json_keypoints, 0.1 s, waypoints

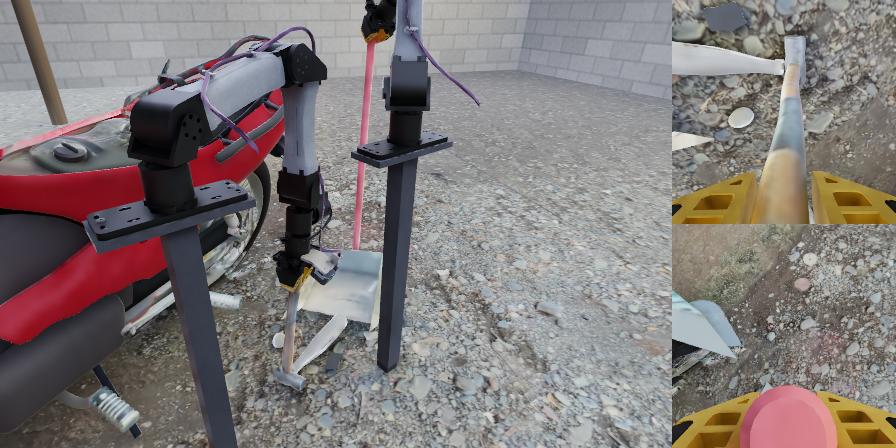R 425 -529 776, 67 -6 -74, -19 -98 -9, 23. L 128 -37 285, -1 12 -99, -38 92 11, 23. Camera -531 367 853, 69 -55 -47, -62 -78 0
{"right": {"points": [344.5, -522.8, 865.5, 428.5, -508.3, 778.3, 420.5, -550.4, 774.3]}, "left": {"points": [130.2, -50.9, 404.6, 120.2, -17.2, 287.8, 136.6, -56.4, 283.0]}}

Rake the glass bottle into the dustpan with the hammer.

{"right": {"points": [344.6, -522.2, 858.0, 424.1, -517.5, 767.7, 420.4, -537.1, 765.7]}, "left": {"points": [129.7, -40.4, 411.3, 127.0, -27.1, 291.7, 134.7, -45.5, 291.1]}}
